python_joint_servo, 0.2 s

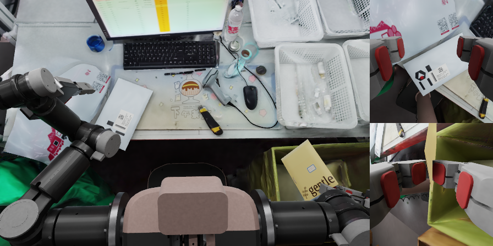R joints -145 48 6 74 -79 133 -42, 83 -497 143, 36 61 -70, 1 -76 -65, 10. L joints -153 -117 88 -107 41 147 -24, 430 411 197, 32 0 -95, 60 -77 21, 105. Camera 84 12 1121, 26 -1 -97, -2 -100 0
right.servo_j([-2.535, 0.841, 0.110, 1.283, -1.372, 2.315, -0.727])
right.gripper.move(0.010)
left.servo_j([-2.666, -2.046, 1.533, -1.872, 0.709, 2.570, -0.411])
left.gripper.move(0.105)

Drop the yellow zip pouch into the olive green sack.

right.servo_j([-2.687, 0.882, 0.265, 1.094, -1.438, 2.317, -0.912])
left.gripper.move(0.103)
